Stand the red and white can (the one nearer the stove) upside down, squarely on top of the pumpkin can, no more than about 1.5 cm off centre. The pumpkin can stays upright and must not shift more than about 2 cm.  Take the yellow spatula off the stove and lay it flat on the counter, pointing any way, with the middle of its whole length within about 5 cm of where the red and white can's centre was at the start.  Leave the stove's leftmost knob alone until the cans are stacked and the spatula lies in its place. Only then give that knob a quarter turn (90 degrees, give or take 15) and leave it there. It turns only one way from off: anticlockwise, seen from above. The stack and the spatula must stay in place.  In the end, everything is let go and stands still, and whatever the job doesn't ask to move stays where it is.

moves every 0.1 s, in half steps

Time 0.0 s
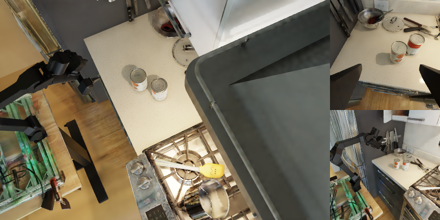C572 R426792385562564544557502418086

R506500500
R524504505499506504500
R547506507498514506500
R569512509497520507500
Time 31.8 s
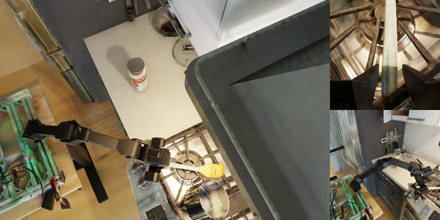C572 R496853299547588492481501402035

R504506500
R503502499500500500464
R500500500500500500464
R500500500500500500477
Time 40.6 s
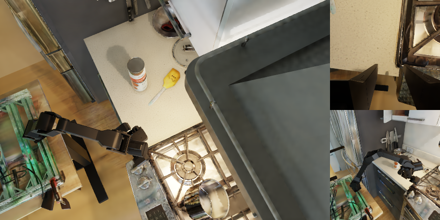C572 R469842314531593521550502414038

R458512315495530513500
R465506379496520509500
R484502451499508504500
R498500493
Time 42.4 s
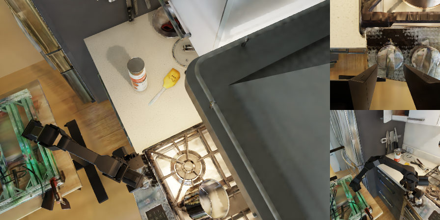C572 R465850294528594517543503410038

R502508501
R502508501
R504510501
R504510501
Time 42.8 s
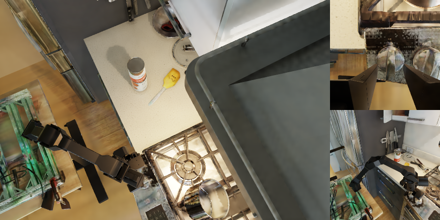C572 R465851294528594517544503410038

R504508501
R502508501
R503506499
R501508498
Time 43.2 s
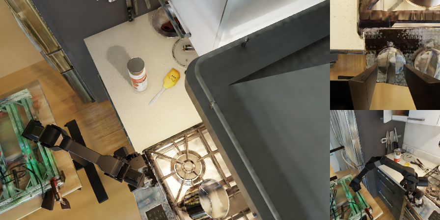C572 R466853294528594517544503410038

R502508501
R502508501
R502506501
R500504500500498500461
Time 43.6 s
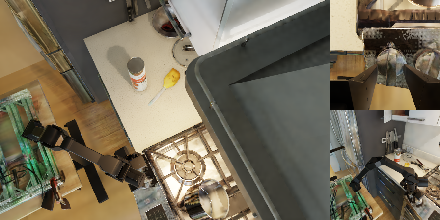C572 R466854294528594517544503410031

R500502500500498500461
R500500500500500500476
R500500500500500500489
R499500497500500500489
R500500500500500500489
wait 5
R500500500485458494490
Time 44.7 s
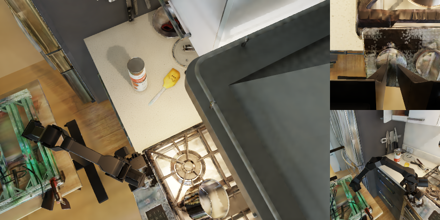C572 R466854294528594517547502412012

R500500500471414487490
R501498498464390482490
R500500500466390483490
R503498499466390483490
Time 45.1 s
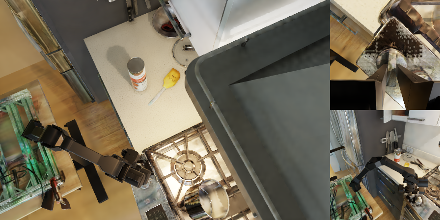C572 R466854294527595517592480466011

R502500501465390480490
R504498501465390480490
R501498503464392482490
R503498503479436488490
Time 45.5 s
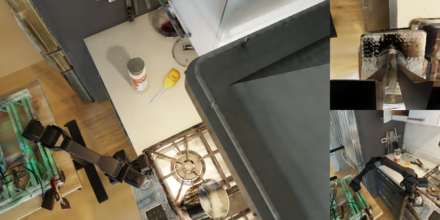C572 R466854294527595516586469540011

R502500505493476495490
R502498505
R504498506
R503498503
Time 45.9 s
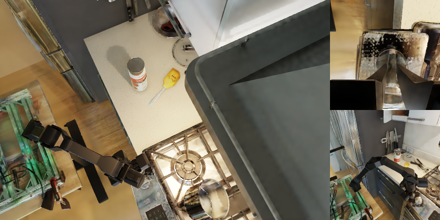C572 R466854294527595516585469543011

R504498506
R502498505
R500498504
R502500505
R502500505502498501534
R502498505500498500534
R503498503501498498530
R499500497500500500508
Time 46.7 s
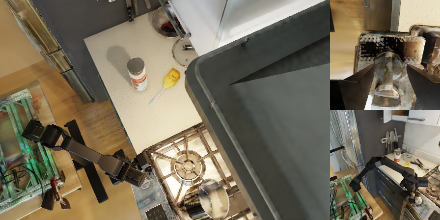C572 R467854295527595517584468544046

hold
hold
hold
hold
R496484499
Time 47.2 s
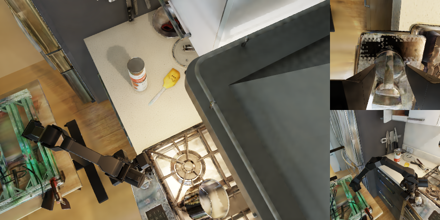C572 R466854295527595517584468544045

R489470496
R484450492
R481440488
R483446494
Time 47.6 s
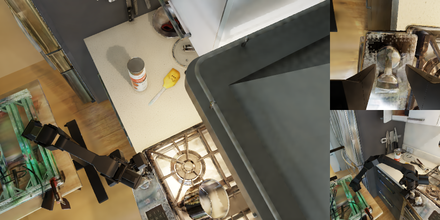C572 R463844293527595517584468544045

R485456494
R493478497
R498490499
R502500501
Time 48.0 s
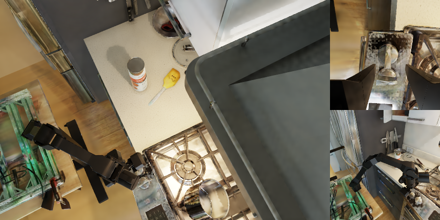C572 R462840293527595517584468544045

R500500500
hold
hold
hold
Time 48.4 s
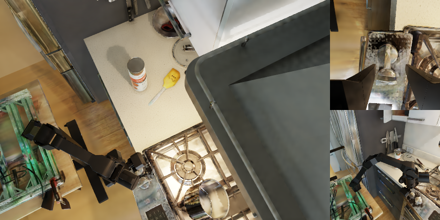C572 R462840293527595517584468544045

hold
hold
hold
hold
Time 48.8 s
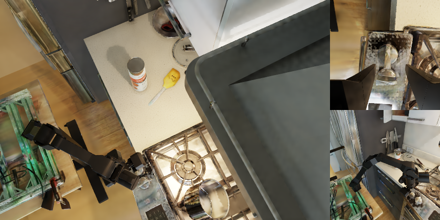C572 R462840293527595517584468544045

hold
hold
hold
hold
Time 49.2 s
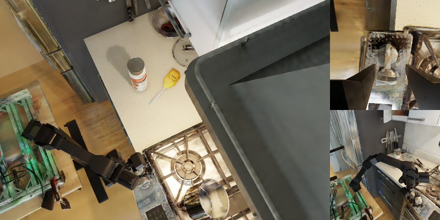C572 R462840293527595517584468544045

done
